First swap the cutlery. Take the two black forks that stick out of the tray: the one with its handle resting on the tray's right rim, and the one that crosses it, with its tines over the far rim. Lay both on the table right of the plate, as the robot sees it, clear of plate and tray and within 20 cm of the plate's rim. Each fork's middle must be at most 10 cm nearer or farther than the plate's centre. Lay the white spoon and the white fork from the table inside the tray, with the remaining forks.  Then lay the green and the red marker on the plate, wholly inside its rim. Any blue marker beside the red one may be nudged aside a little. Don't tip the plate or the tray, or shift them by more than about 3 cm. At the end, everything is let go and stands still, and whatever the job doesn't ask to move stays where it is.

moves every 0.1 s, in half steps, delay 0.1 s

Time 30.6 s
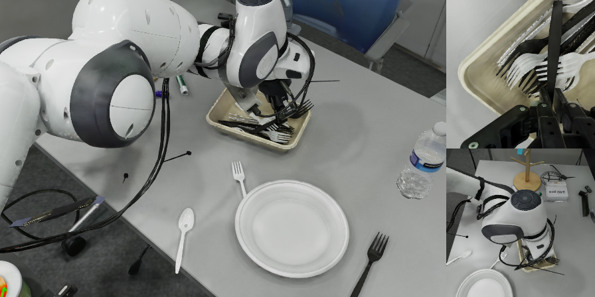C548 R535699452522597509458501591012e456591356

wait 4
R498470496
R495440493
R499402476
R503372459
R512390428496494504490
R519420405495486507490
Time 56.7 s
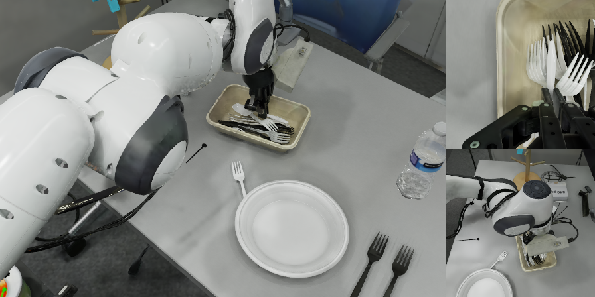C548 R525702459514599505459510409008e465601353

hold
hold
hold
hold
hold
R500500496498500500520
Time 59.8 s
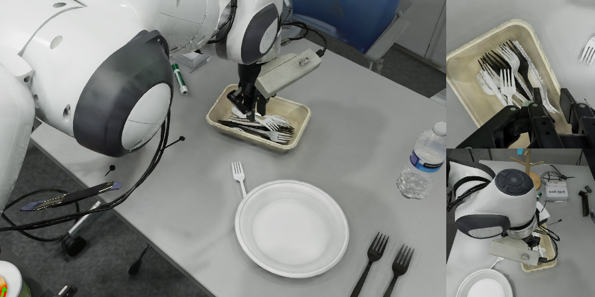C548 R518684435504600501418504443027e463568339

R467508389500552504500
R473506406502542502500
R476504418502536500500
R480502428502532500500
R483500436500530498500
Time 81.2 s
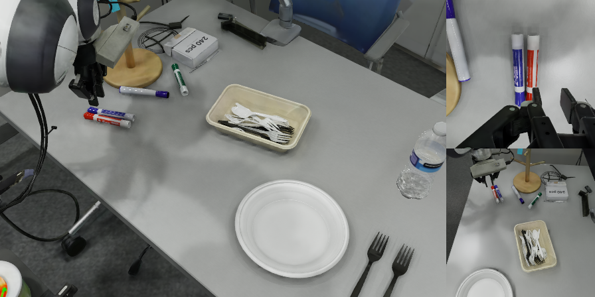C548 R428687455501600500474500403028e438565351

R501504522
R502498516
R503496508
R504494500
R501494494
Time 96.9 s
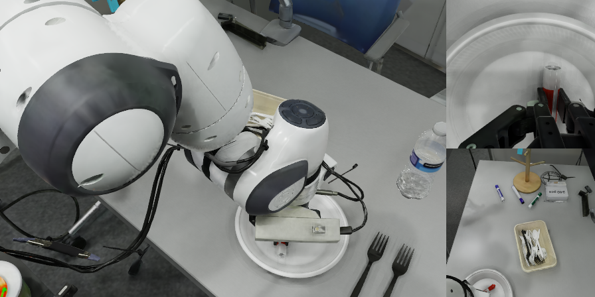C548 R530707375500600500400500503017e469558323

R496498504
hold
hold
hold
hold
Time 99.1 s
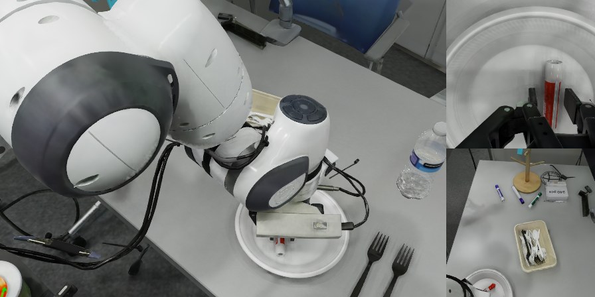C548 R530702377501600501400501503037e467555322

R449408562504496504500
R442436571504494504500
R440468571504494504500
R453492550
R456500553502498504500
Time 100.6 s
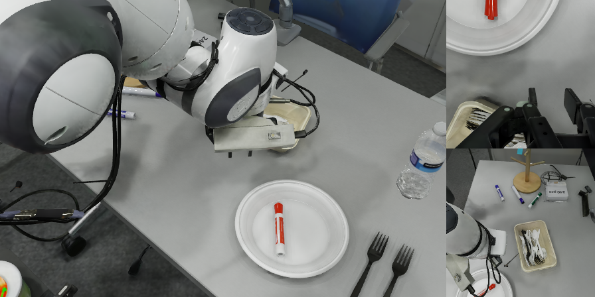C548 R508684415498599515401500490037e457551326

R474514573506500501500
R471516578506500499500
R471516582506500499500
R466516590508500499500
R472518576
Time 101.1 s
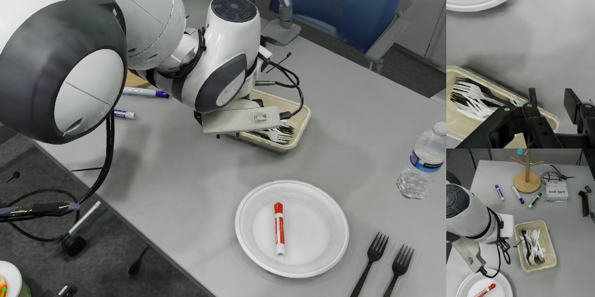C548 R501683428498598521401501486037e457554330

R471520578506500499500
R469520582506500499500
R466518592508498499500
R472520576
R473520578506500499500
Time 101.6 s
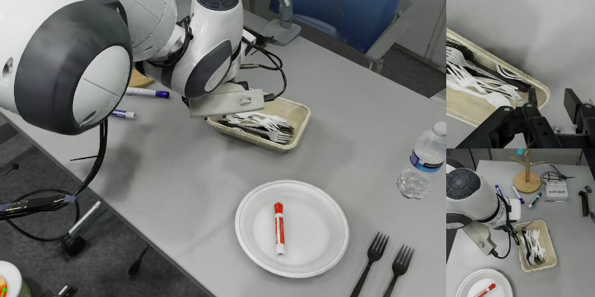C548 R494683442497597526401502483037e456557335

R471522582506500499500
R466522592508498499500
R473522578
R471526580506500497500
R471526584506500497500
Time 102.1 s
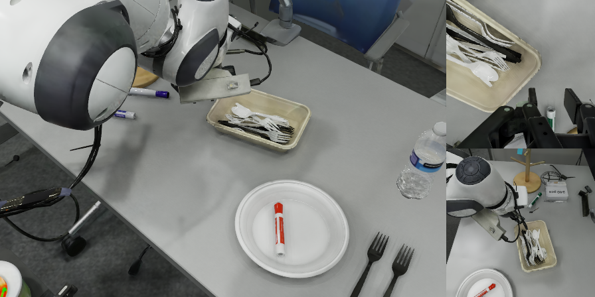C548 R488683454496595530402502480037e456562340

R466526592508498497500
R474526575506498497500
R473528580506498495500
R471530584506498495500
R467530594507498495500
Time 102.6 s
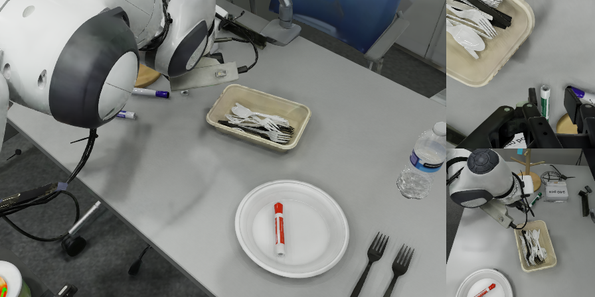C548 R481684467495594535403503477037e454569346

R475530577506500495500
R475530577506500495500
R480530571504500496500
R482530569504500496500
R483530562504500496500
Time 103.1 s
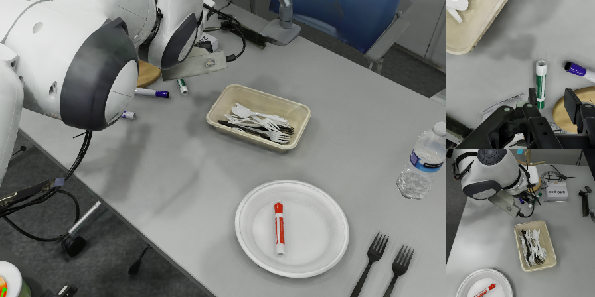C548 R475685480494592539403505474037e452576352

R484530554
R489528542
R492526533500502496500
R493526527
R493526525
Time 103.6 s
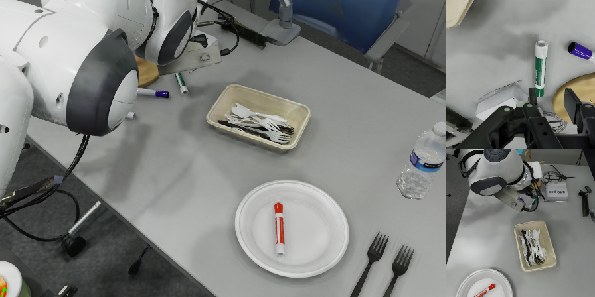C548 R473686487494590542404506474037e451581355

R493526525498500496500
R491526523
R491526523
R492526517496500496500
R493524513496502496500
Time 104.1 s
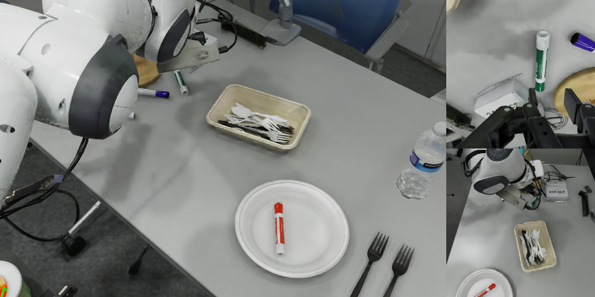C548 R472686490494590544404507473037e450584356

R497524506495502494500
R496524504495502494500
R498524502494502497500
R498524502494502497500
R498522502496502496500
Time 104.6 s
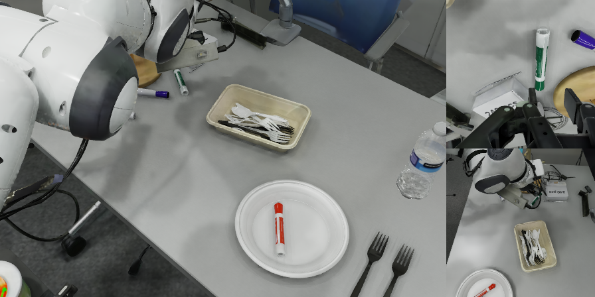C548 R471687491495590543404507473037e450585357

R500514502
R500508502
hold
R502496500
R502496498
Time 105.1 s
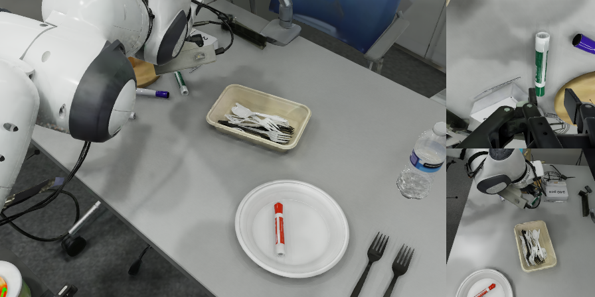C548 R471689491496591542404508474037e449588358

R502498498
R500498496
R500500496
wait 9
R498498496
R498498498
R498498498
R498498498
R496522515508500501500
R495546529518502500500
R495546531518502500500
R496560537518502500500
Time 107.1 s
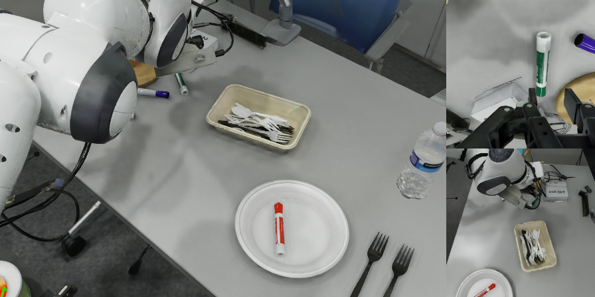C548 R471692492497589545404509475037e449590358

R499560540514502500500
R501552546514500498500
R505540548514500498500
R505534548512500497500
R503530546510500497500
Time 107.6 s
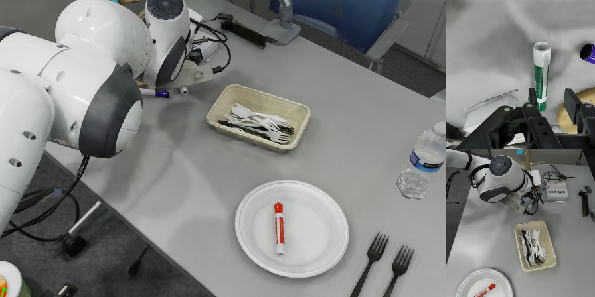C548 R470701495496588548403509476037e450598360

R503526544510498497500
R503526540508498497500
R504526536508498497500
R504526534506498497500
R503522530
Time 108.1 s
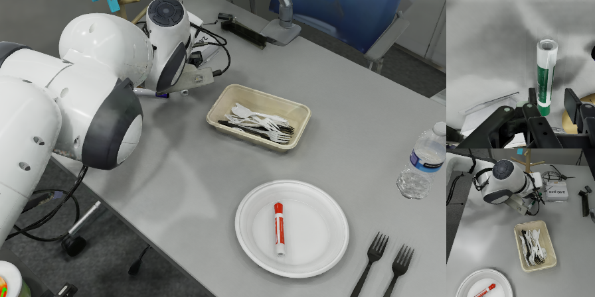C548 R470705498497587550403510477037e449604362

R503516524
R500512516
R500508514
R500506514
R500506514
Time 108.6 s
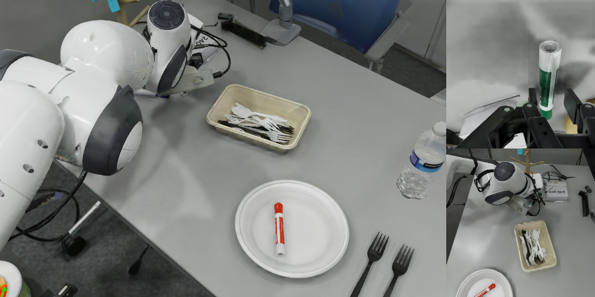C548 R470706499497586550403510477037e448607362

R500506514
R500506514
R501506512
R501506510
R503504508
R502502504
hold
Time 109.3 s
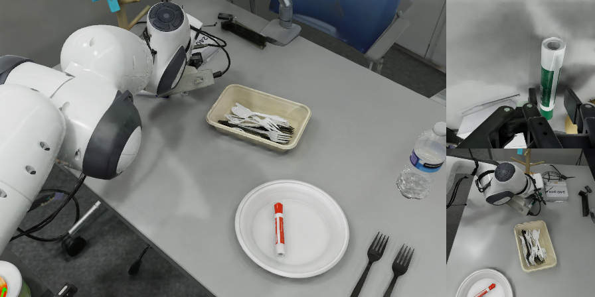C548 R470707500497586552404511476037e448609362

hold
hold
hold
R500498498500500500464
R500498498500500500464
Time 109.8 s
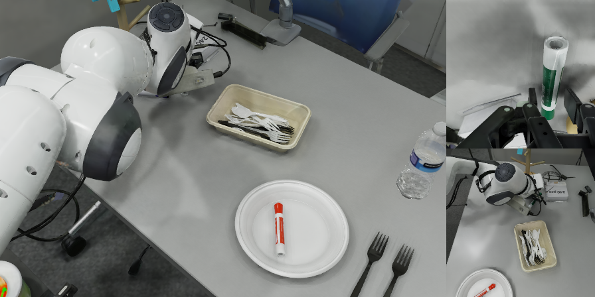C548 R470707501497586552404511476034e448610362

R500498498500500500466
R500498498500500500477
R500498498500500500484
R500498498500500500484
R500500498500500500484
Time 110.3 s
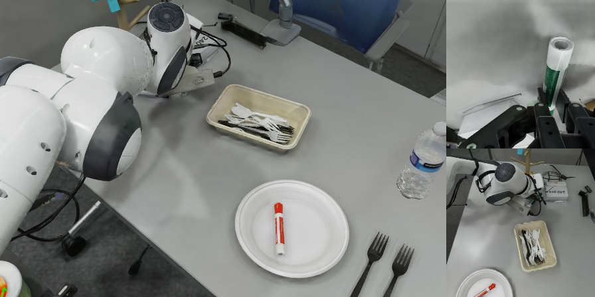C548 R470707501497586552404511476017e448608362

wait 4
R500478482
R498456466
R500424444
R501396425
R502378409
R496370398494500503490
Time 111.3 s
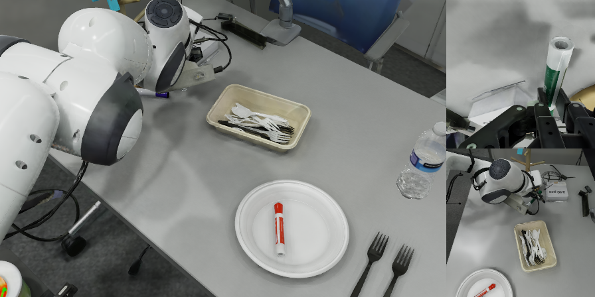C548 R472693495498584554404513477017e450592358

R492370392492500503490
R487374389494498503490
R485380391494498503490
R486386395
R486410415
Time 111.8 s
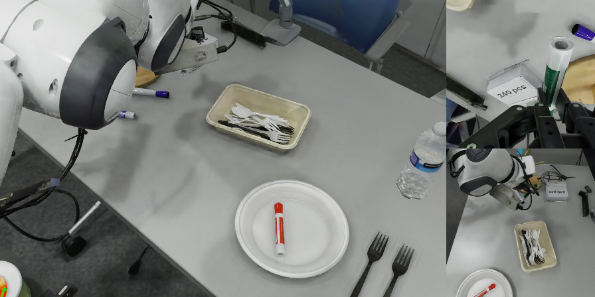C548 R473672483498585553403512477017e452571349

R486430433
R485460455
R485482472
R486494482
R489496489
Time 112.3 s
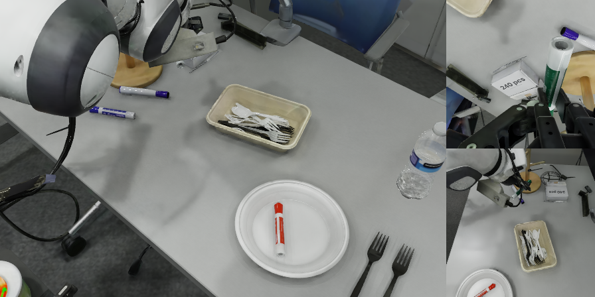C548 R473664475498585553403512477017e451560341

R491494493
R495492494
R498492496
R498494496
R498498498
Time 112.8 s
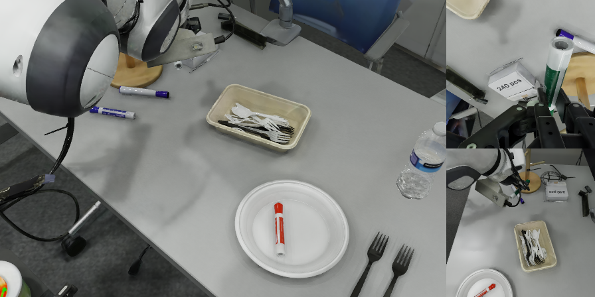C548 R472664475497585552403511476017e451559340

hold
hold
hold
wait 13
R508504499e500502502
R525510487498502500490e504500498
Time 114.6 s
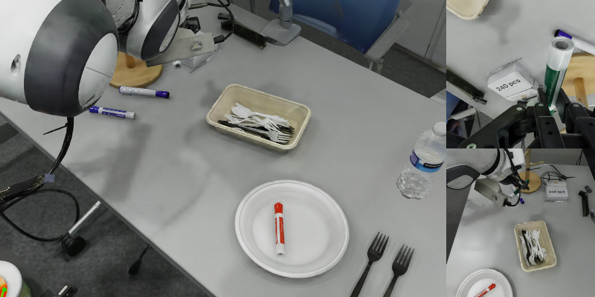C548 R471664474497586552403511476017e452559340

R549520470496502500490e509500495
R576534447492504501490e515498488
R600546422490506501490e520496484
R617554398488506503490e524492477
R627556379486506504490e527488471
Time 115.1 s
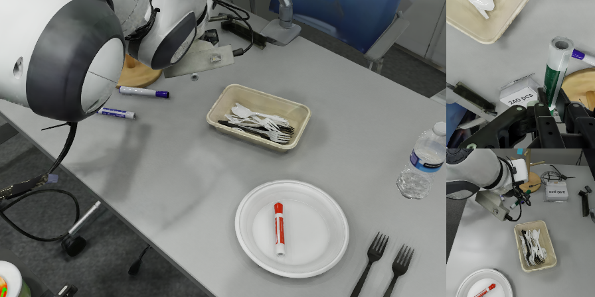C548 R489671463498588548402508480017e455559338

R633556360487508506490e526486467
R631552346489508507490e526482461
R626548333491508509490e523478457
R617544325495510509490e521476455
R608538320497510508490e519474454
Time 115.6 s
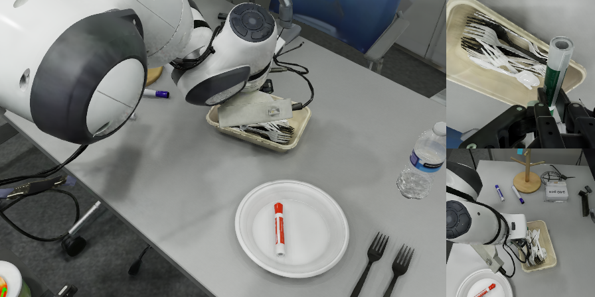C548 R517683434497590544401502488017e461558332

R596534322501510506490e517474452
R583528327503512506490e515474452
R572522335505512506490e513474452
R559516346506512503490e511476454
R548510362508510501490e507476459
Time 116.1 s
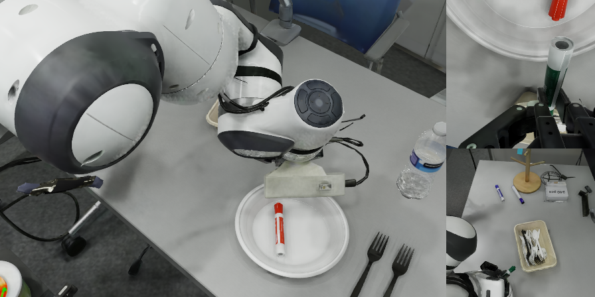C548 R534690405498589546400499497017e465556325

R537504381508510501490e504478463
R527500400508508499490e500480468
R515498424506506499490e499482474
R506496449e496486480
R497494472e494488487
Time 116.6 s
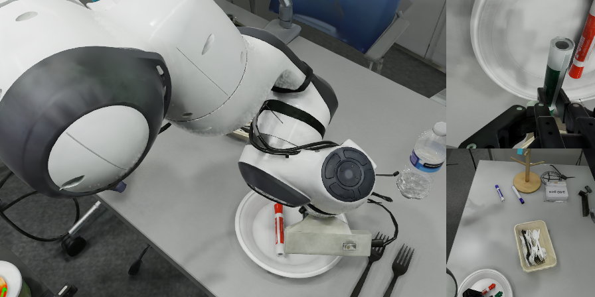C548 R542692386502587550400500504017e467554320

R490492487
R489492493
R489492495
R489492495
R489494495
R491494495
R493496495
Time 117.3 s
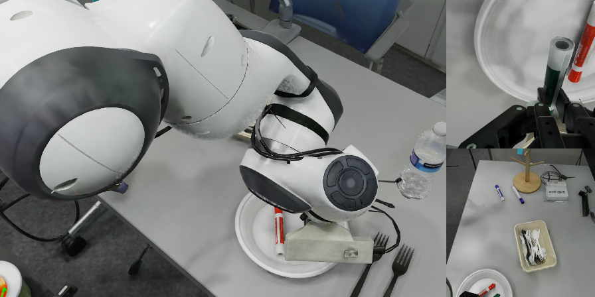C548 R541691386501586550400500503017e467554319

R498496496
hold
hold
hold
hold
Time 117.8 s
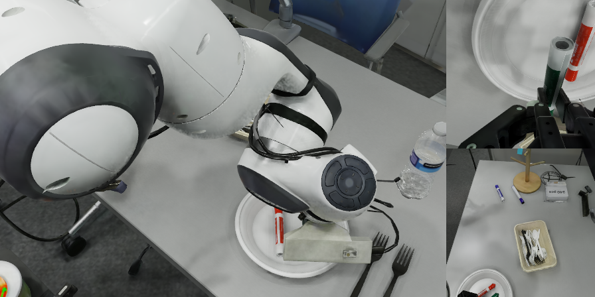C548 R541691385501586550400500503017e467553319

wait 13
R504528504
R507548505
R509558507
R511562509
R513556511
R515548510
